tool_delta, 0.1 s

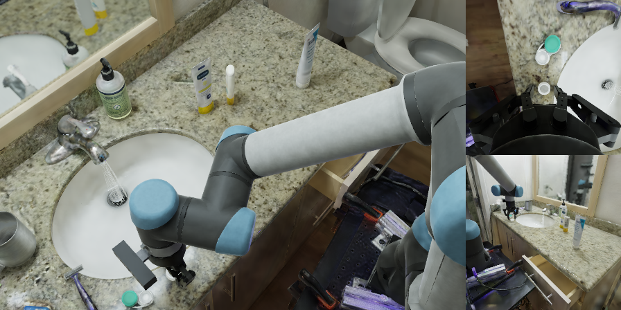R -124 895 330, -1 100 0, -69 0 72, 48. Camera 921, 0 82 57, 100 0 0

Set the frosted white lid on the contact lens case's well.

R500500503501500500501
